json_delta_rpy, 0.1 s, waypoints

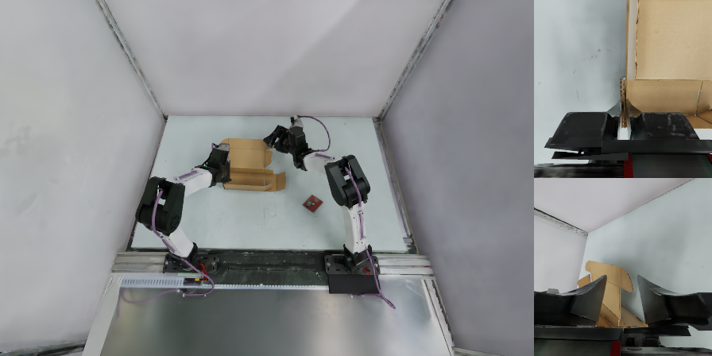R 519 -1 111, 78 52 -35, 18 -72 -67, 63. L 372 208 45, 62 -1 -78, -3 -100 -1, 8. Camera -179 2 985, 50 2 -87, 1 -100 -1

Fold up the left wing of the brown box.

{"right": {"position": {"x": -0.1, "y": 1.4, "z": -0.2}, "rotation": {"roll": 0.0, "pitch": -0.7, "yaw": -0.2}, "grip": 0.71}, "left": {"position": {"x": 1.0, "y": 0.3, "z": 0.8}, "rotation": {"roll": -0.5, "pitch": 0.2, "yaw": -0.4}, "grip": 0.00}}
